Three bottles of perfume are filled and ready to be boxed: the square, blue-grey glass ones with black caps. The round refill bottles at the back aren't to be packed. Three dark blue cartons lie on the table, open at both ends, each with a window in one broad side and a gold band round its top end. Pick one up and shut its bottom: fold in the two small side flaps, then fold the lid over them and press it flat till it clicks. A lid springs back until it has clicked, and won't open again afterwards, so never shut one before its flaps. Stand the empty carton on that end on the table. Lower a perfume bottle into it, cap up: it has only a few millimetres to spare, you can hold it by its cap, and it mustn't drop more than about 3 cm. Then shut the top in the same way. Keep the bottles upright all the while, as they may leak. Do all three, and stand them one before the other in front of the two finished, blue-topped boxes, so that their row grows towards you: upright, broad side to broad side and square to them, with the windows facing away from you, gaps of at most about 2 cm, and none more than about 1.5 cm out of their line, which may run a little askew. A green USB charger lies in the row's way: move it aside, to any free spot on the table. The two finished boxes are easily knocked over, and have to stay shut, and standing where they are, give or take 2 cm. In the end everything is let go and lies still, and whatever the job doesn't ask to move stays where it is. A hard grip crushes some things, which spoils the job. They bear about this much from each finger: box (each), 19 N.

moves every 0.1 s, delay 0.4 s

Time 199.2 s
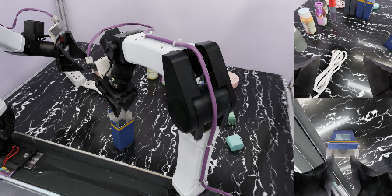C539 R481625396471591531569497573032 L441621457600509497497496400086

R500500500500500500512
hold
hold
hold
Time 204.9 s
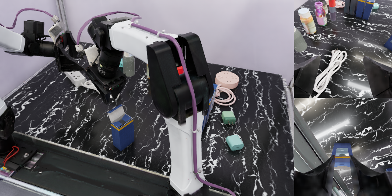C539 R471621407469589533569497572030 L441621457600509497497496400086

R504475497522499520500
R504473501524499523500
R506480502524499523500
R509493497521499520500
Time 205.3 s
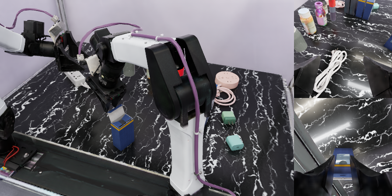C539 R472629403465587535568498573030 L441621457600509497497496400086

R510499494519499518500
R512507491514500513500
R515514490509501508500
R514518491502501500500
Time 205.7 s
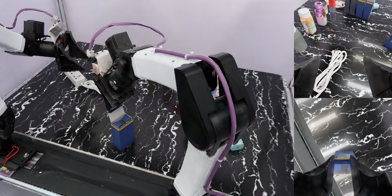C539 R476624400449570551569498572030 L441621457600509497497496400086

R513522491496501494500
R509519495491501489500
R508521495486501484500
R507519498483500480500
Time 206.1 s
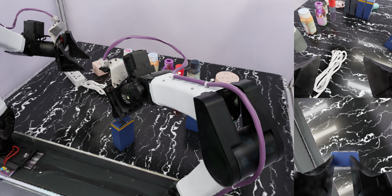C539 R481627395444561556570499571030 L441621457600509497497496400086

R506516499483499478500
R503517500484498478500
R500517502486498480500
R502516498490498484500
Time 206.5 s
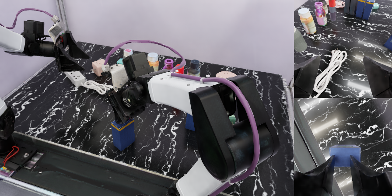C539 R481631396450571549571501570030 L441621457600509497497496400086

R507515494493499488500
R512515489495499491500
R513514489496499492500
R518513481492499489500
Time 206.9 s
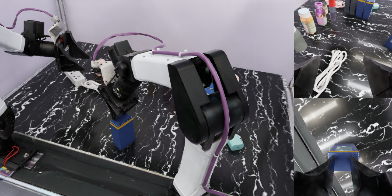C539 R477631400460583539570500572030 L441621457600509497497496400086

R524512474489500486500
R523510475489500487500
R518501480486499484500
R512492485483498481500
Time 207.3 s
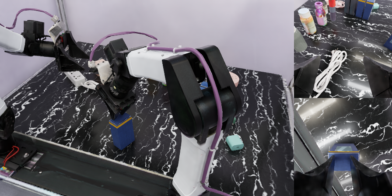C539 R478632399462585538570499572030 L441621457600509497497496400086

R505485495484498482540
R500481502488498484540
R504486499493498489540
R507492495496499492519
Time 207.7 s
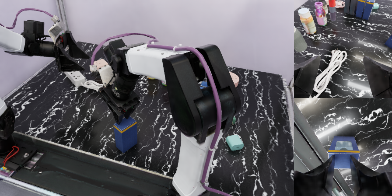C539 R482631395473592528570499571030 L441621457600509497497496400086

R508499492497499495514
R506499494499499496505
R503499498
R502499500
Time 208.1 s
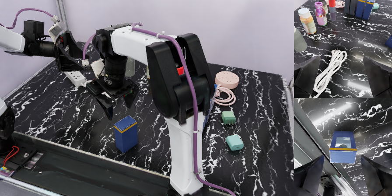C539 R480627397483597519569498572082 L441621457600509497497496400086

hold
hold
hold
hold
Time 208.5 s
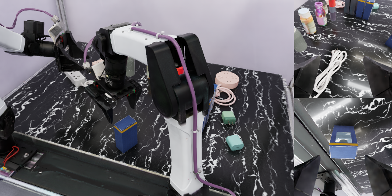C539 R482627395485597517569498572086 L441621457600509497497496400086

R500512501502501502500
R501526501503504503500
R504535498502505502500
R506536495501506502500
